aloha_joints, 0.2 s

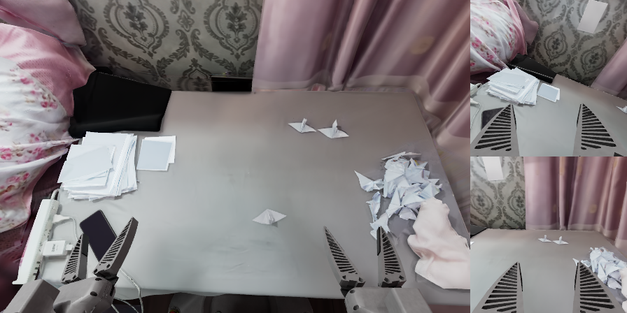R joints -125 2 5 -163 1 -21 5, 347 -244 179, 92 1 -39, 2 -100 2, 102. L joints 124 -17 -6 -165 -17 26 -4, 341 279 176, 91 9 -41, 22 -93 29, 119. Camera 236 -21 716, 48 5 -88, 3 -100 -4
[2.165, -0.292, -0.110, -2.875, -0.291, 0.461, -0.078, 0.99, -2.180, 0.030, 0.082, -2.846, 0.022, -0.362, 0.079, 0.85]

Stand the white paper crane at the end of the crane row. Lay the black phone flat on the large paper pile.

[2.131, -0.252, -0.060, -2.886, -0.273, 0.526, 0.073, 0.99, -2.115, -0.021, 0.015, -2.838, -0.034, -0.461, 0.067, 0.74]
